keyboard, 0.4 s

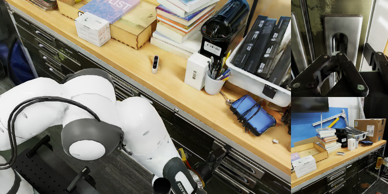R 295 907 510, 76 0 65, 0 -100 -1, 32. Camera 1157, 0 76 65, 100 0 0

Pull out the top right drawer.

> a20 r6 s18 x32
